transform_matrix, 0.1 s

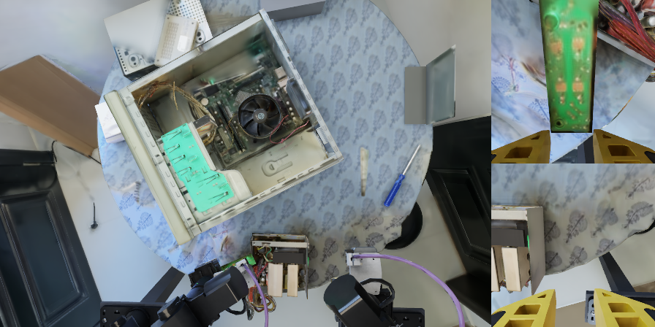R 169 -181 192, 15 2 -99, 2 -100 -2, 22. L 148 89 95, 5 -13 -99, -90 -43 1, 25. Camera 397 -10 857, 1 5 -100, 0 -100 -5
right matrix: 0.988 0.024 0.150 0.169 0.021 -0.999 0.024 -0.181 0.150 -0.021 -0.988 0.192; gripper: 0.022
left matrix: 0.425 -0.904 0.053 0.148 -0.894 -0.428 -0.130 0.089 0.140 0.008 -0.990 0.095; gripper: 0.025

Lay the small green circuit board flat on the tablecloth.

right matrix: 0.998 -0.038 0.053 0.155 -0.039 -0.999 0.019 -0.139 0.052 -0.021 -0.998 0.156
left matrix: 0.446 -0.890 0.089 0.146 -0.880 -0.455 -0.137 0.124 0.162 -0.017 -0.987 0.058; gripper: 0.015
